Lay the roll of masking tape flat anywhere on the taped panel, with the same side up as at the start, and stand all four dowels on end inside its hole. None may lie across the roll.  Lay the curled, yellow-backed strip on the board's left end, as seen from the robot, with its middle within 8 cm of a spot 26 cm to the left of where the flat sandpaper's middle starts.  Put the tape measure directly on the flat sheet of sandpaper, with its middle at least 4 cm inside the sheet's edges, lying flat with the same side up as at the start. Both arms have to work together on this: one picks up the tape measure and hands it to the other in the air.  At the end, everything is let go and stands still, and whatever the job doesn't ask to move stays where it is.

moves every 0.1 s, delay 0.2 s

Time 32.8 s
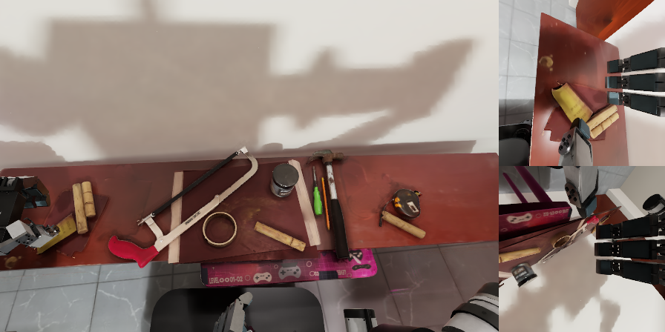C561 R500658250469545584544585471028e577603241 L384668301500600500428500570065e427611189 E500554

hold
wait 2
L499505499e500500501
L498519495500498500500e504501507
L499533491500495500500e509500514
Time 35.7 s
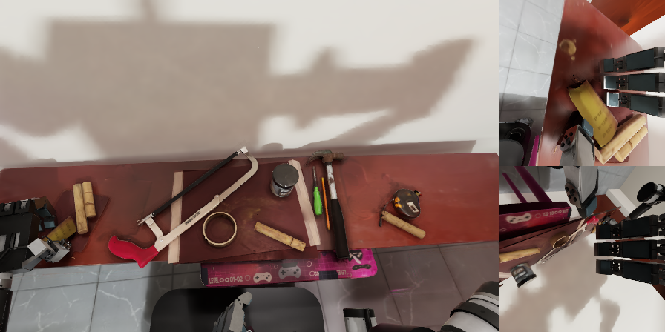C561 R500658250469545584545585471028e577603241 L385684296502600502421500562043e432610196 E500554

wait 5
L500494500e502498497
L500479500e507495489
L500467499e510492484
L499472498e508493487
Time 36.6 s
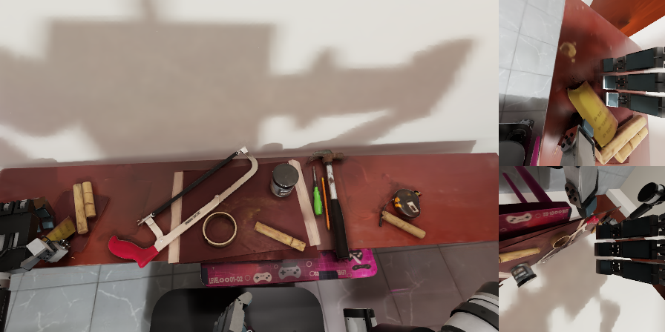C561 R500658250469545584544585471028e577603241 L384681295501600501421500561043e433610194 E500554

L499488498e503497494
hold
hold
hold
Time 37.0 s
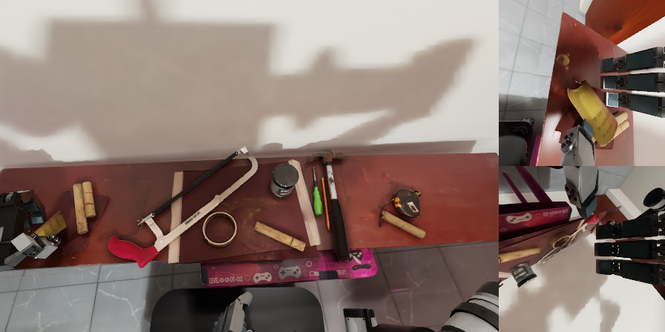C561 R500658250469545584544585471028e577603241 L384673295500600501421500562043e435608190 E500554

hold
L500501501e499501501
L498503502498499498500e497502501
L495505503496499495500e493504500
L490506503494498494500e488505500
L485505504492496495500e486506500
L481504505492494494500e484507500
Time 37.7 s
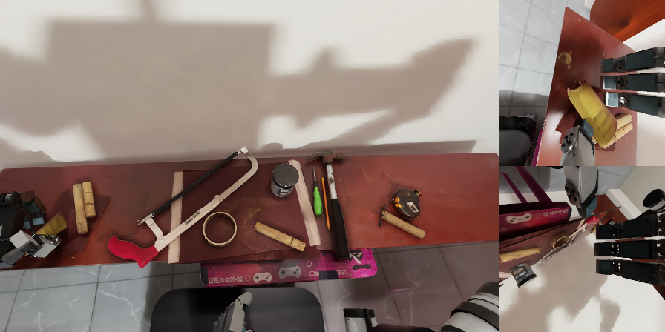C561 R500658250469545584544585471028e577603241 L383675296506600497420507560043e433609190 E500554

L476501505492492494500e481507501
L470497506493490495500e479507501
L465491507495487496500e478507501
L462486508497485497500e478507501
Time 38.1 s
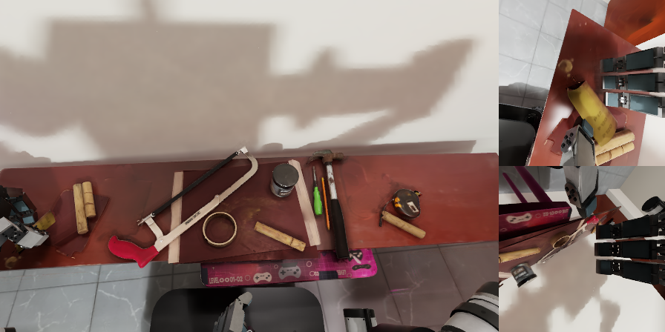C561 R500658250469545584544585471028e577603241 L374676297518598487416522550043e427611190 E500554

L461480510500484499500e477506502
L460475511502484500500e478505502
L464470511506484498500e479505502
L467468511507485500500e481503501
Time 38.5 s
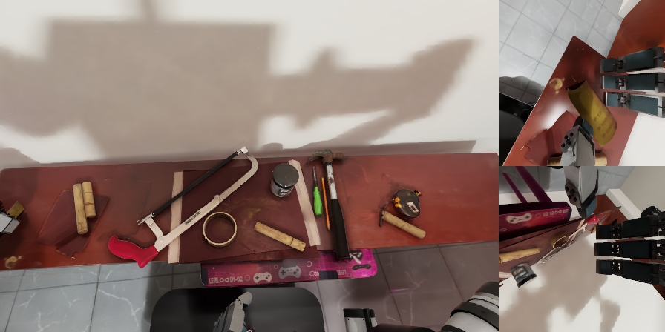C561 R500658250469545584544585471028e577603241 L358669301524596489408526530043e417614191 E500554

L465467508506486504500e482503502
L472470507507489503500e486502502
L482478506506493502500e490501501
L489487503503496502500e494501501
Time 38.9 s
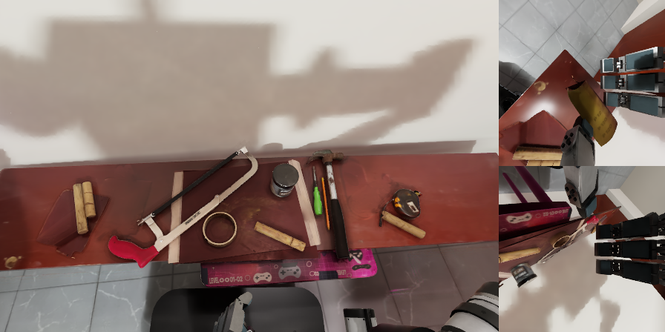C561 R500658250469545584544585471028e577603241 L344655305526596507404525511043e410615191 E500554

L496495501e498500501
hold
hold
hold
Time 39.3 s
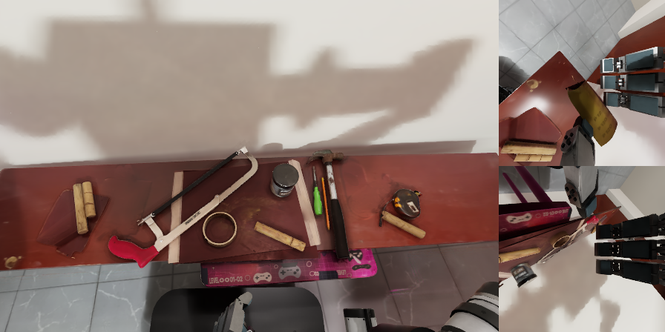C561 R500658250469545584544585471028e577603241 L341652306524597510403523509043e408616191 E500554

hold
L499506499499499499500e499500500
L497521496497496499500e497501502
L495537492494492500500e496501504
L494546487491490503500e494501507
L494545487492490506500e493502508
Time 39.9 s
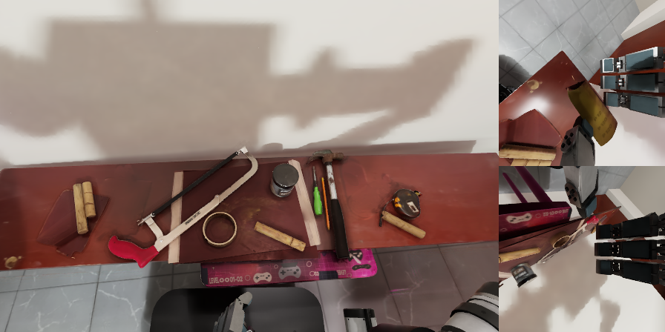C561 R500658250469545584544585471028e577603241 L341658304525597508403524504043e407616192 E500554

L494538488493491510500e492502509
L496527491496494513500e491501509
L498516496499498514500e492501507
L501509499499501512500e494501506
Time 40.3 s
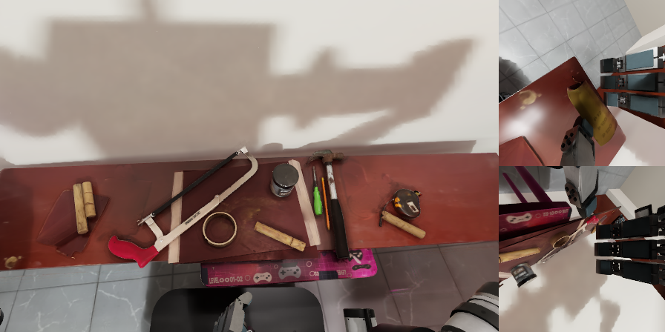C561 R500658250469545584544585471028e577603241 L339675299515599501402515488043e404616195 E500554

L502504501500501508500e497500504
L501501501500501503500e499500502
hold
hold
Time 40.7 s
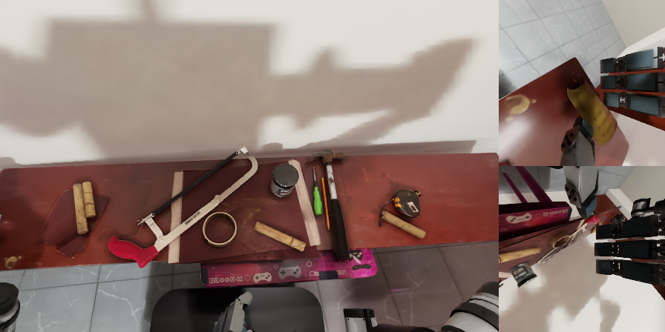C561 R500658250469545584544585471028e577603241 L339679298501600500401501487043e402616197 E500554

hold
hold
L500506500e499501504
L500519500e496501510
L499521500e495501511
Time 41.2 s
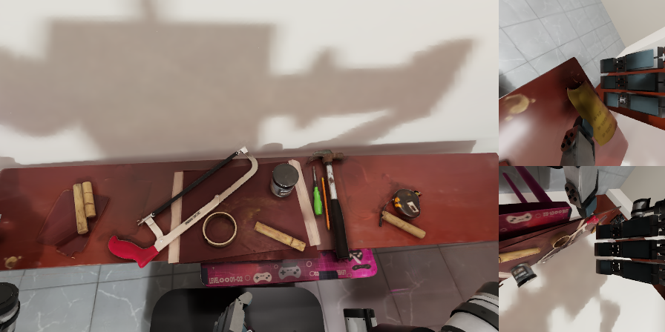C561 R500658250469545584544585471028e577603241 L339679298501600500401501488043e402616197 E500554

L500510501e497501507
hold
hold
hold
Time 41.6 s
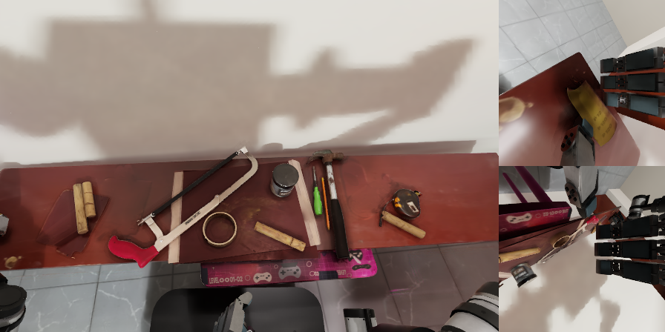C561 R500658250469545584544585471028e577603241 L339685298501600500401501488043e400617200 E500554

hold
L500500500500500500522
L500500500500500500522
L500500500500500500507
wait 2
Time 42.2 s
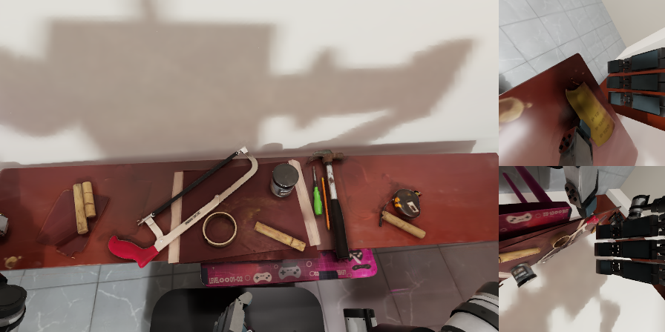C561 R500658250469545584544585471028e577603241 L338685298500600500401500487065e400617200 E500554

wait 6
L500496501e502500499
L500486501e505500495
L500474501e507499490
L500468500e509498487
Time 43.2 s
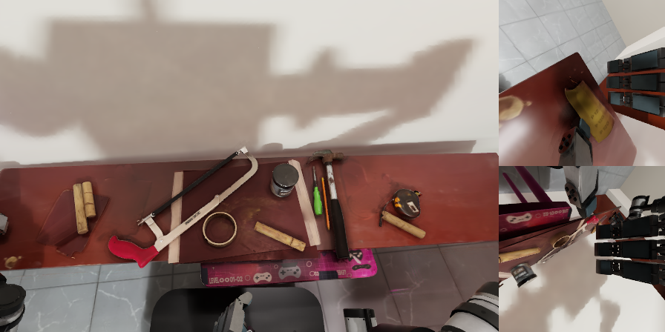C561 R500658250469545584544585471028e577603241 L339683299500600500401500488065e401617199 E500554

L500469499e509498488
L500478499e506499492
L500491499e503499497
hold
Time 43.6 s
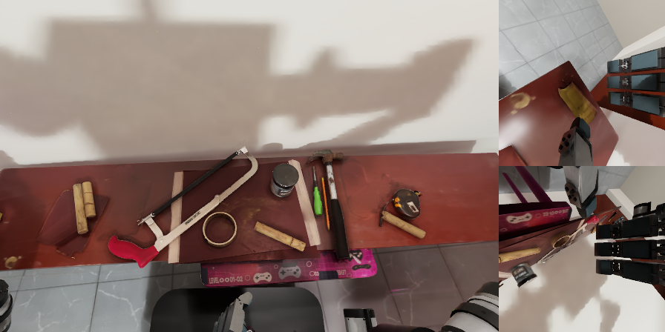C561 R500658250469545584544585471028e577603241 L339670299500600501401500488065e404616195 E500554

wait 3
B501494500
B502490499
B503485498
B503483498
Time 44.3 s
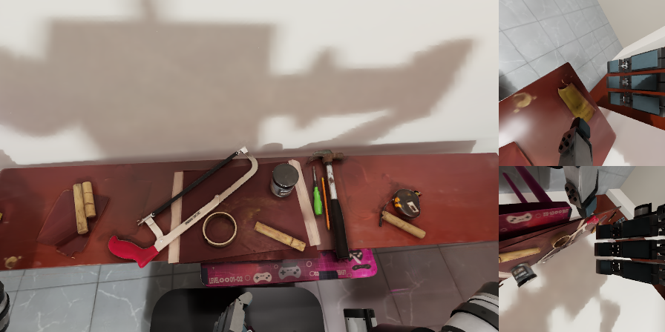C561 R501658250469545584544585471028e578603241 L339669299500600501401500488065e406616195 E500554

B503482497
B503482497
B504482497
B503486498
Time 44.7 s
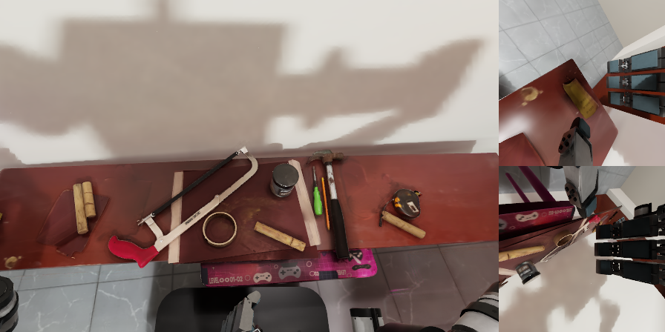C561 R505658250469545584544585471028e582603241 L343669300500600501401500488065e409616195 E500554

B503491499
hold
hold
hold
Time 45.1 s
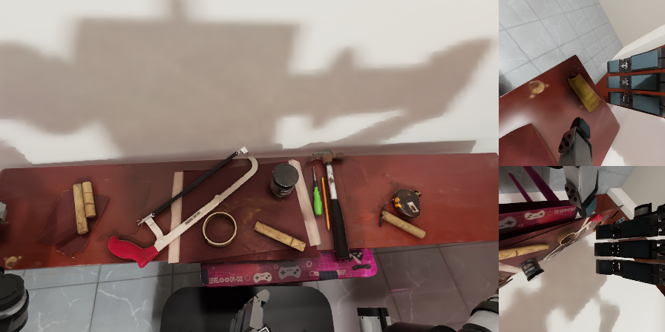C561 R508658251470545584544585471028e585603241 L347669301500600501401500489065e413616197 E500554

hold
L503502500501497500500e505501505
L511506500501492500500e516501515
L521508502501487500500e528500526
L531506505502486500500e534498532
L534502507502488501500e532496530
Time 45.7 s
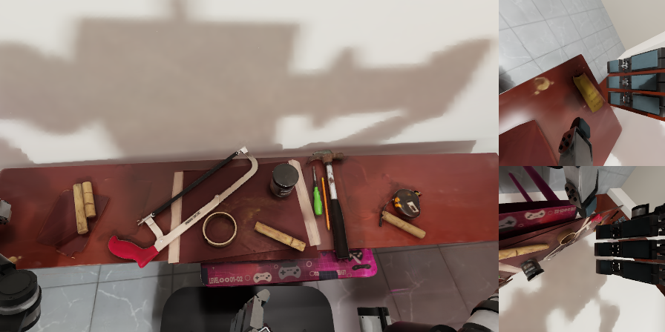C561 R508658251470545584544585471028e585603242 L350671301500600501402501481065e417616200 E500554

L525499506501493501500e522496521
L511498503e509498508
L502499501
hold
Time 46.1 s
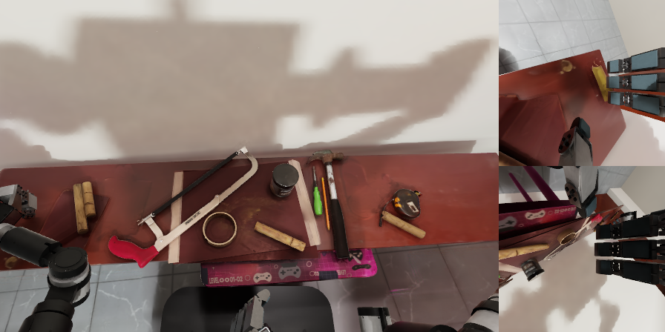C561 R509658251470545584544585471028e585603241 L362672304499600503405500468065e428615211 E500554

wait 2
L521505498499498500500e514496507
L570510498497495499500e544485520
L613502504497496498500e565472529
L602489511499500499500e554473524
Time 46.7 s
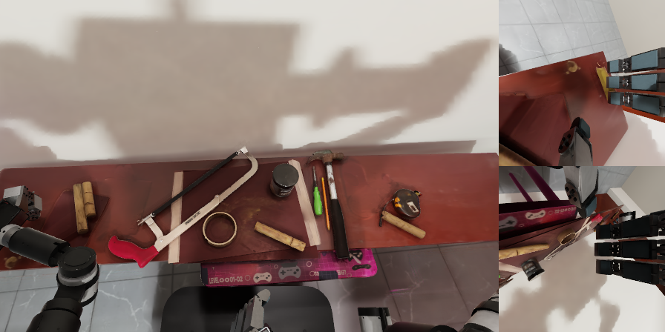C561 R508658251469545584544585471028e586603241 L372674301499600500407499463065e434612214 E500554

L548489508e524486511
L510497502
hold
hold
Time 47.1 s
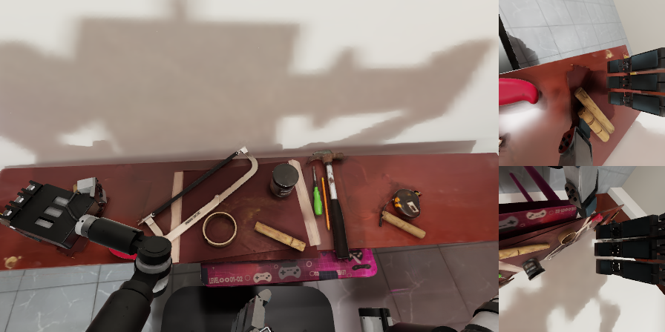C561 R509658251470545584544585471028e586603241 L401671307501600500406501465065e449605222 E500554

hold
hold
L499500500500500500480
L499500500500500500480
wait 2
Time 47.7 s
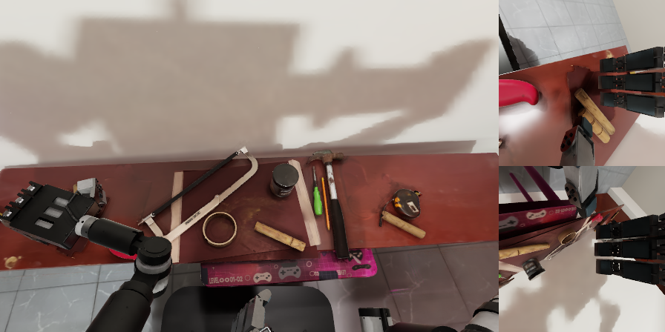C561 R509658251470545584544585471028e586603241 L400672307500600500407500465043e449605222 E500554

hold
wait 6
L500504498e499500501
L499515495e496502506
L497526491500499500500e492503511
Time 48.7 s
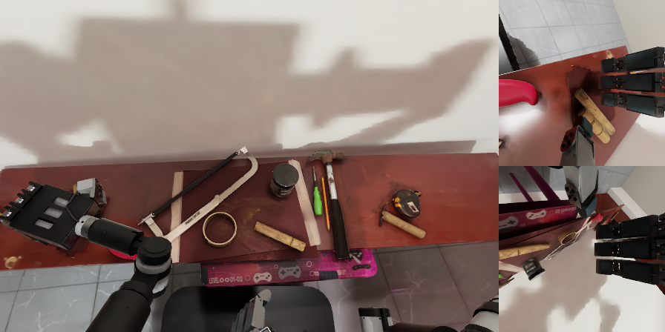C561 R509658251470545584544585471028e586603241 L400672307500600500406500465044e449605222 E500554

L494530488e491503514
L493526487499498500500e492502513
L495517491e494501510
L497507496e497501505
